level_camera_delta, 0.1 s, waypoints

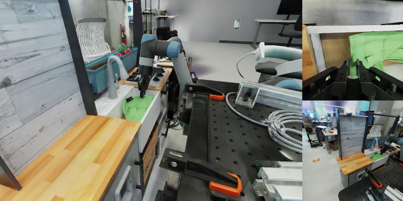R -46 397 781, -13 96 -23, -31 -26 -92, 13. Camera 752, 0 49 87, 100 0 0

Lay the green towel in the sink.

R499501501502500499488
